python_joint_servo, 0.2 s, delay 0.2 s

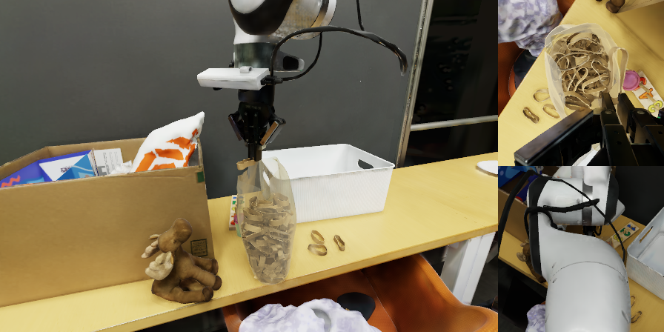R joints 14 48 -4 -60 3 112 85, 770 151 270, 5 2 -100, 97 25 6, 11. Camera 368 470 427, 75 -56 -34, -61 -79 -4
arm.servo_j([0.238, 0.841, -0.077, -1.051, 0.056, 1.951, 1.485])
arm.gripper.move(0.011)

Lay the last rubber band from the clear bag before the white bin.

arm.servo_j([0.241, 0.767, -0.078, -1.163, 0.051, 1.994, 1.476])
arm.gripper.move(0.000)
